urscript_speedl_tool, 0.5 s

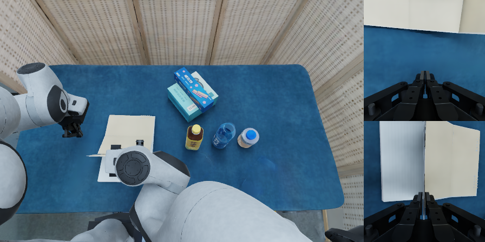R -140 717 142, -15 95 26, 1 -26 97, 5. L -407 761 247, -1 97 -26, 2 -26 -97, 1. Camera 838, 2 93 37, 100 -2 0

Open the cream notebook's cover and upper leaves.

speedl(in_tool([0.016, 0.093, -0.098, 0.12, 0.00, 0.02]), a=5) # right
rq_move(255) # right
speedl(in_tool([-0.089, 0.008, -0.025, 0.00, -0.01, 0.01]), a=5) # left
rq_move(255) # left
